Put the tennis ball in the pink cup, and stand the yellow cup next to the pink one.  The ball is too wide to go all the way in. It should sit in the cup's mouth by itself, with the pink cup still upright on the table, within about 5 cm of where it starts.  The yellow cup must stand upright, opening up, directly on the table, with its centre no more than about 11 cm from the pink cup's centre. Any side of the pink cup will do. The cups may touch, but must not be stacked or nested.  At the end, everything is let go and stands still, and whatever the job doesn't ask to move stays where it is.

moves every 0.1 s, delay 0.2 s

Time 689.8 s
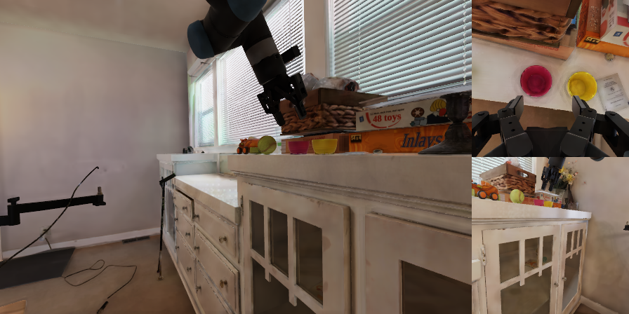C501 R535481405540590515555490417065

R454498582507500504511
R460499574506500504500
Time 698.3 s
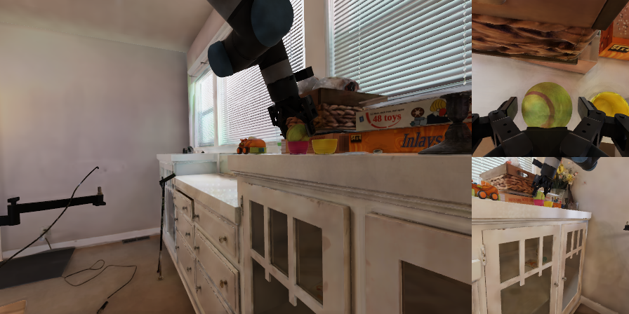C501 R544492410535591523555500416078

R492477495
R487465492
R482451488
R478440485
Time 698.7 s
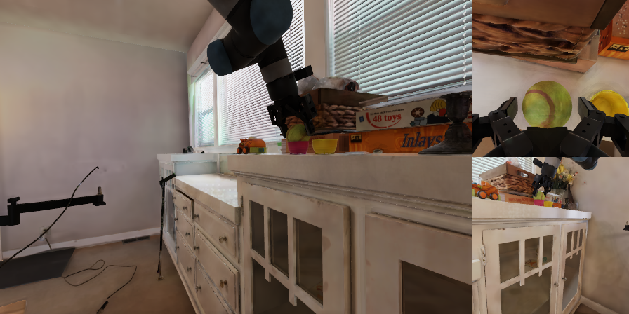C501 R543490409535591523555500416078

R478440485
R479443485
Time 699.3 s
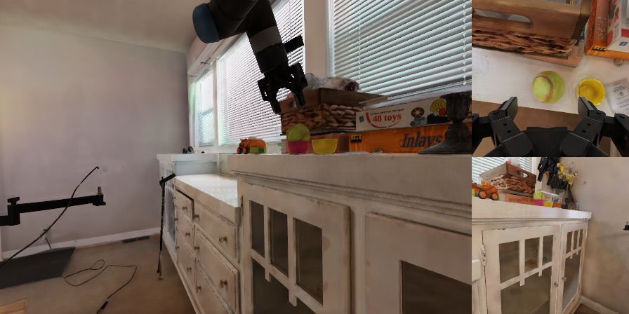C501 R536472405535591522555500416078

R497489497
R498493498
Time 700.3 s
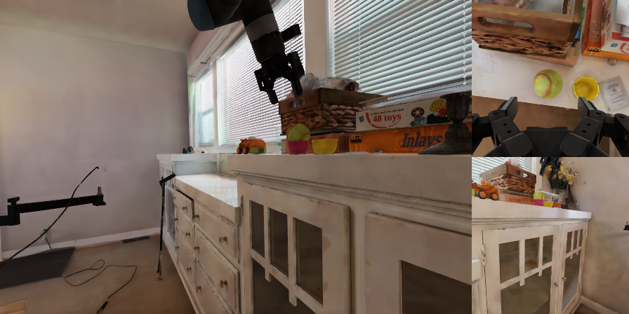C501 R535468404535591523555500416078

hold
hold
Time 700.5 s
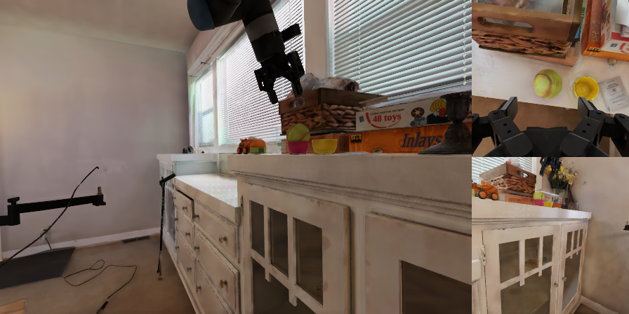C501 R535468404535591523555500416078

hold
hold
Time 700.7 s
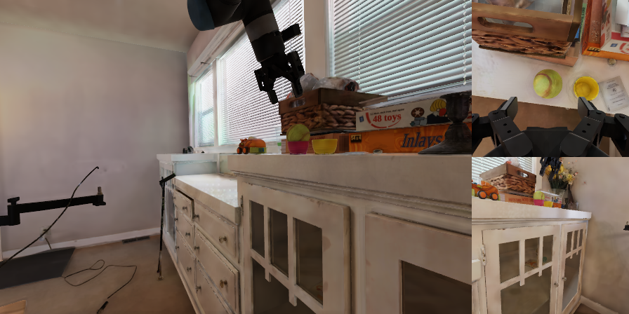C501 R535468404535591523555500416078

hold
hold
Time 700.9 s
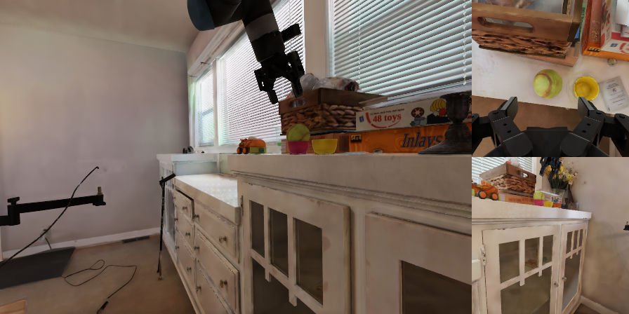C501 R535468404535591523555500416078

hold
hold
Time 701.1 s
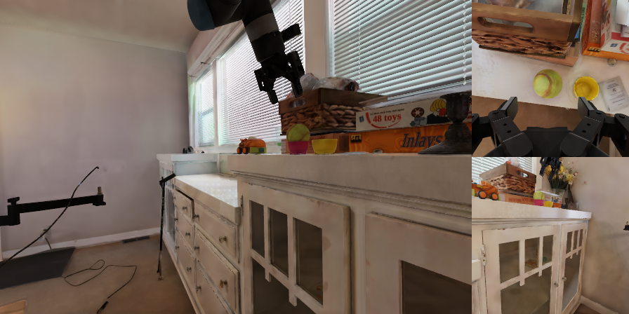C501 R535468404535591523555500416078

hold
hold
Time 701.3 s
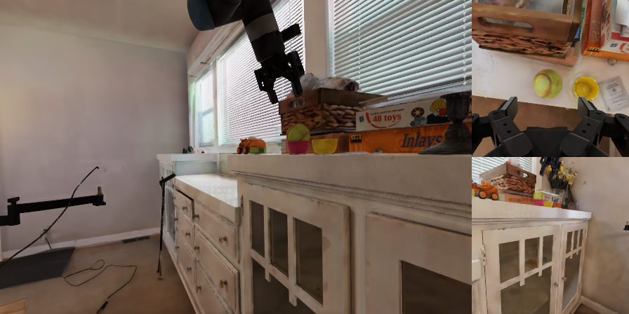C501 R535468404535591523555500416078

hold
hold
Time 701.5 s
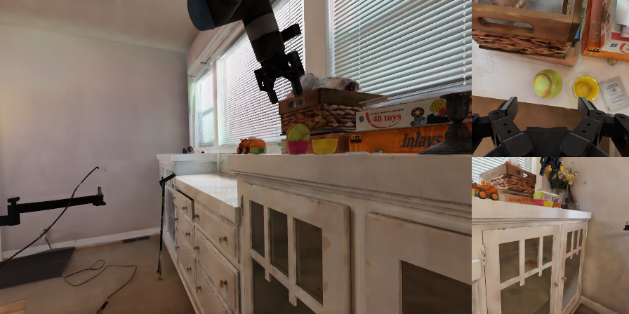C501 R535468404535591523555500416078

done
